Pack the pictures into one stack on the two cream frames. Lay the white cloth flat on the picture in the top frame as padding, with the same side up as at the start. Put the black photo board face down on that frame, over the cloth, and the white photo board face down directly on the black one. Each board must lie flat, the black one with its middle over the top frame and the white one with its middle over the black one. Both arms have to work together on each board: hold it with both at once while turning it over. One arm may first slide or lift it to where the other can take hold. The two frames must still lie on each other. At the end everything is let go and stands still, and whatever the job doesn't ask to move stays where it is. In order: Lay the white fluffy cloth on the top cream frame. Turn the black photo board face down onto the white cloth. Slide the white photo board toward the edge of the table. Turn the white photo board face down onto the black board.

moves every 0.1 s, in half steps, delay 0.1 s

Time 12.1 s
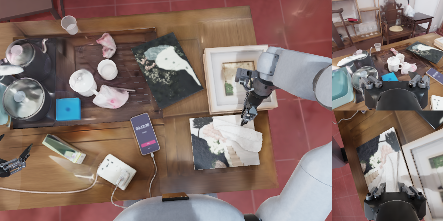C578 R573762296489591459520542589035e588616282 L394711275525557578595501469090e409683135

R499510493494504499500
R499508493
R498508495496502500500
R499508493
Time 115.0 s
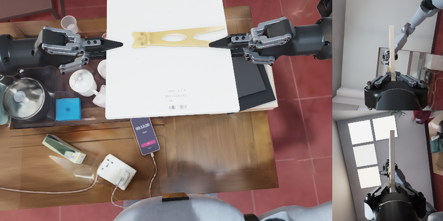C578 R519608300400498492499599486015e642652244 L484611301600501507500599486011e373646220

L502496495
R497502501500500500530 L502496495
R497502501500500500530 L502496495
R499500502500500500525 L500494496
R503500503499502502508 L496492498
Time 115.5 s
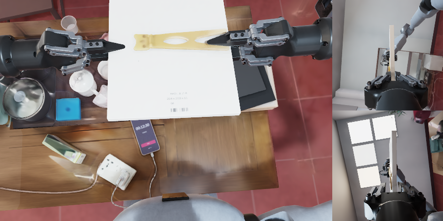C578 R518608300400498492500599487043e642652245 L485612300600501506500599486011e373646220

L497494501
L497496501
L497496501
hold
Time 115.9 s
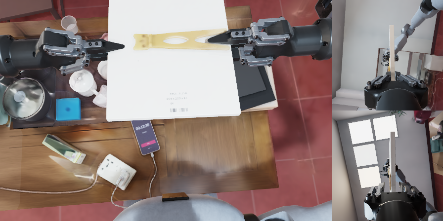C578 R518608300400498492499599486043e642652244 L485611300600501506500599486011e373646220

hold
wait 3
R513500501501506498500e506502485
R546500500502520495500e520512443
R587498495505536493500e532528396
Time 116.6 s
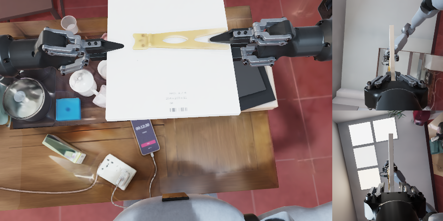C578 R522609301400500499500599486043e644655237 L484611300600501506500599486011e373646220

R612498488503546497500e532552368
R614502480501546503500e520574369
R594506476502536505500e507576394
R559506480502522505500e499556436
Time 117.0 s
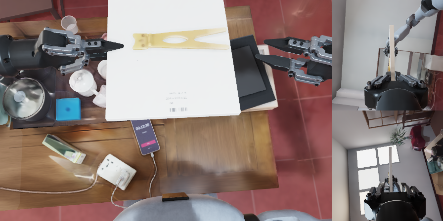C578 R545609299405499530495599488043e649664217 L484611300600501506500599486011e373646220

R520504489499508502500e498524475
R501502494
R497498497
R499498497
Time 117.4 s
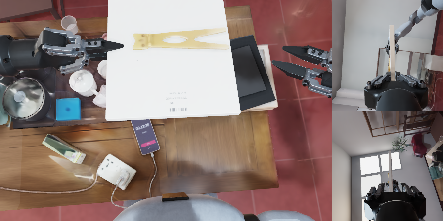C578 R548610298406498534493599487043e648669211 L484611300600501506500599486011e373646220

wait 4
L502502505e501500503
L505510524496496498490e502496510
L512524551490494498490e506490522
L521544577485492500490e511486535
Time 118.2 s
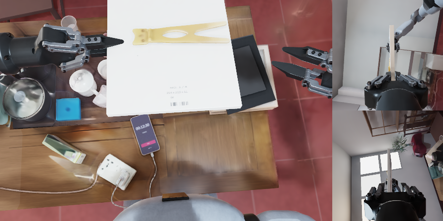C578 R547610297406498534494599488043e648669211 L485611305600499509503599484011e374645223

L526560599481488498490e514484548
L529576618479484497490e519486556
L534600631478482499490e524486565
L537622639478480501490e531490575
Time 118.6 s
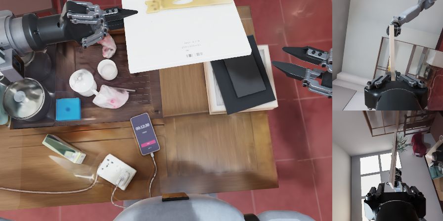C578 R547610297406498534494599488043e648669211 L491624328598498520508596472011e377642233

L538644641479478504490e536494581
L539666640480476506490e543500587
L541686630483478508490e549508592
L544700613489480510490e555518594
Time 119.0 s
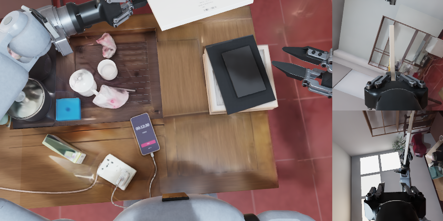C578 R547610297406498534494599488043e648669211 L499654357593503537512592462011e386642250

L547710597494482515490e562526593
L550712574499486517490e567534591
L557708549505490518490e571542586
L561700525510496517490e577550579
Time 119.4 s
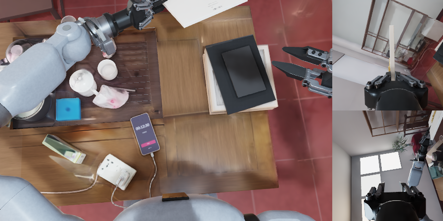C578 R547610297406498534494599488043e648669211 L508694374587511549508593464011e399648267

L570688500513502515490e580556572
L576672476516506514490e581560564
L583656456517512512490e581562553
L587636436518518508490e580562546
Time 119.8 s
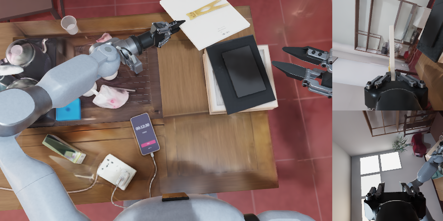C578 R547610297406498534494599488043e648669211 L522727372587512548499597476011e414659280

L588616423520520504490e578562536
L584600412519522502490e573558528
L580582406517524501490e569554522
L572566405516524498490e562548514
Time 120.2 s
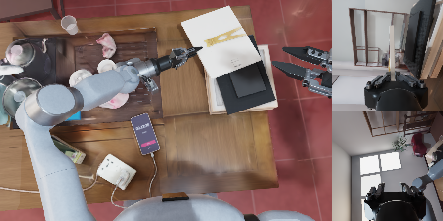C578 R547610297406498534494599488043e648669211 L539746356593507536496600491011e429671286

L563550412512522497490e552542510
L551542424510520498490e543534506
L536528442508514497490e533526504
L522518464505508498490e519516502
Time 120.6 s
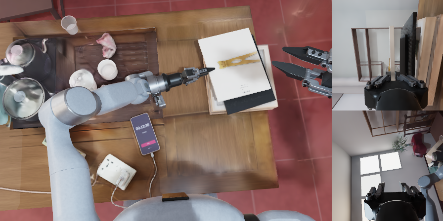C578 R547610297406498534494599488043e648669211 L549753343597501525499600500011e437677288

L511512479e508506501
L507506490
L506504492
L506502492
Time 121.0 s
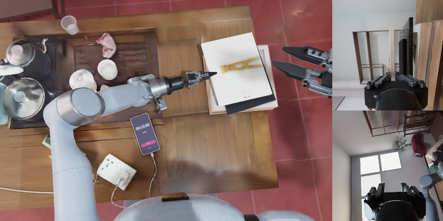C578 R547610297406498534494599488043e648669211 L550754341597500524499600501011e439679288

L506502492
L506502492
L505502493
L502502495
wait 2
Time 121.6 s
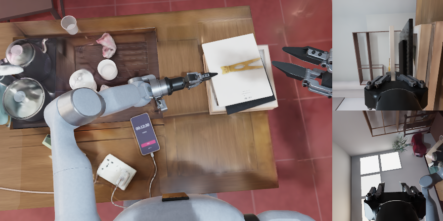C578 R547610297406498534494599488043e648669211 L550754340597501523499600501011e439679288

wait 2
L500512500
L500524500
L500532500
L500526500
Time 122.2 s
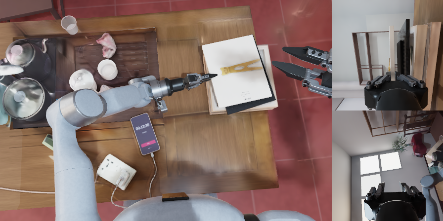C578 R547610297406498534494599488043e648669211 L550758340597501523499600501011e440682288

L499522502
L500522500
L500520500
L500516500
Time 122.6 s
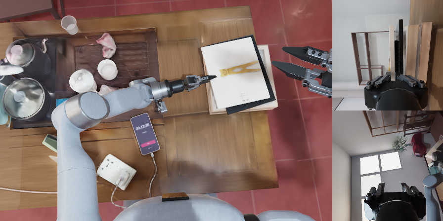C578 R547610297406498534494599488043e648669211 L550762340597501523499600501011e442685287

L499508502
hold
L500502500499500502517
L500502500499500502517
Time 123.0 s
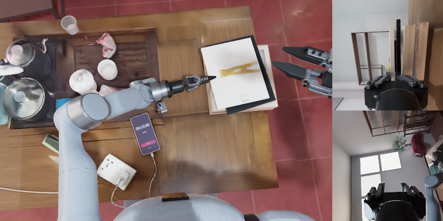C578 R547610297406498534494599488043e648669211 L550763340597500523499600501012e442687287

L500502500499500502514e493504497
L498506499e493508497
L496506498
L499504497
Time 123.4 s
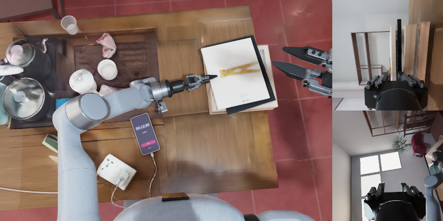C578 R547610297406498534494599488043e648669211 L550762340597501523499600501026e441687287

hold
L486502496
L476500496
L469500495
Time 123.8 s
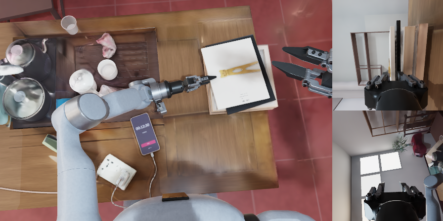C578 R547610297406498534494599488043e648669211 L548763340597501523499600500026e440686287

L471500492
L481500494
L481500494498500504500
L477500492499502508500
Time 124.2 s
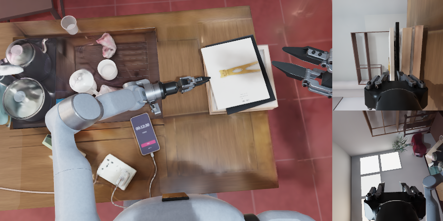C578 R547610297406498534494599488043e648669211 L544763338597502523498600500026e436684286

L470500493498500510500
L476500494499500508500
L485500494494500519500
L489500495492500534500
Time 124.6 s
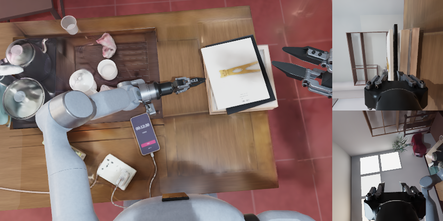C578 R547610297406498534494599488043e648669211 L538765337596513523488599497026e433676287

L496486498492502534474
L500488496491502531474
L502494495492502527484
L505494493494502524500e491454496
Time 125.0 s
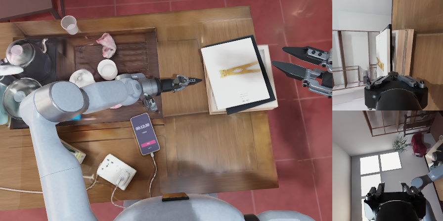C578 R547610297406498534494599488043e648669211 L537763338591536522465593491000e432662288

L517496496496502514500e488488497
L529490504
L533496506
L521500503
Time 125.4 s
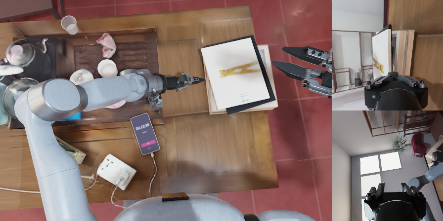C578 R547610297406498534494599488043e648669211 L540763338588542520459591490000e431659288

L523498503e492520499
L527500508e492524499
L531494509
L520496504
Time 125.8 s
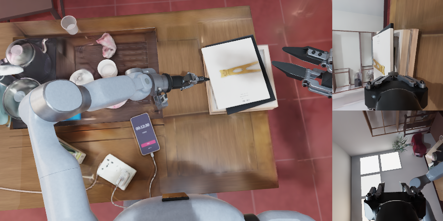C578 R547610297406498534494599488043e648669211 L545763339588542520459591490000e432662288

L524496504
L528498506
L536496507e506522501
L524496504e495524498
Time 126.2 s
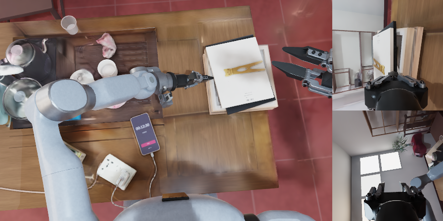C578 R547610297406498534494599488043e648669211 L549763340588543520459590490000e433662289

L498464499
L474436495
L467410494503500499540
L470404489501500498540
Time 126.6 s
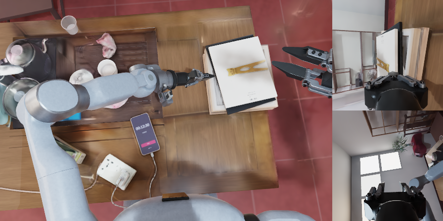C578 R547610297406498534494599488043e648669211 L546753339588542521459591490008e427657286

L468398488501500498536
L466394487501500498516
L466392487500500500505
L468394488
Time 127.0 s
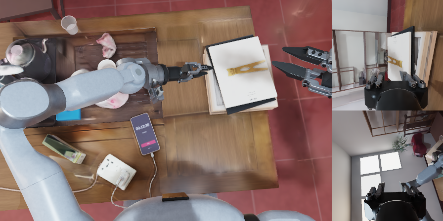C578 R547610297406498534494599488043e648669211 L538734337588542521459591489043e418644281

L484432493
L497476497
L502500495
hold
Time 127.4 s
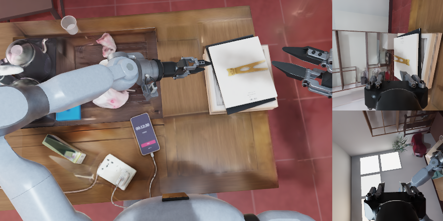C578 R547610297406498534494599488043e648669211 L536725337588542521460591490043e414638277

hold
hold
hold
hold
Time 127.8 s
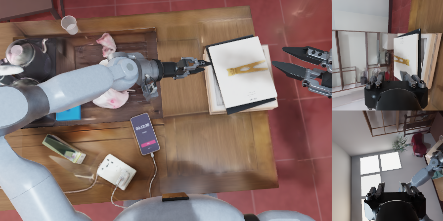C578 R547610297406498534494599488043e648669211 L536725337588542521459591490043e414638277

hold
hold
hold
hold
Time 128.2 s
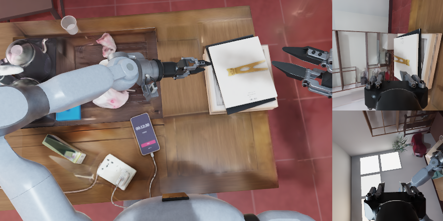C578 R547610297406498534494599488043e648669211 L536725337588542521459591490043e414638277

hold
hold
hold
hold
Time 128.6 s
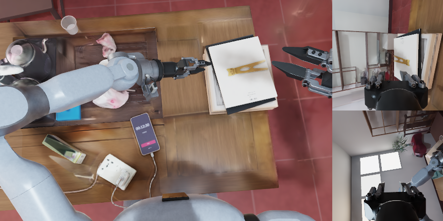C578 R547610297406498534494599488043e648669211 L536725337588542521459591490043e414638277

done
